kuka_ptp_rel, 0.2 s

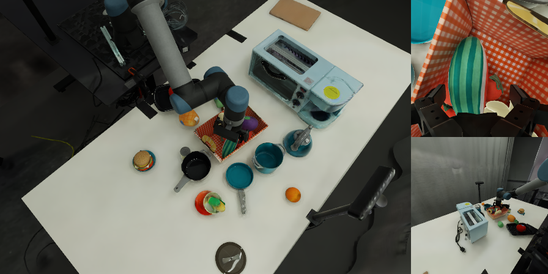R joints -197 -45 85 -129 -90 58, 708 -76 83, -1 0 -100, -96 -27 1, 85. Camera 963 -518 1066, -30 34 -89, 75 67 0

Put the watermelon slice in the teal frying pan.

PTP_REL {A1 -0.03, A2 0.22, A3 -0.03, A4 -0.19, A5 0.00, A6 -0.02}
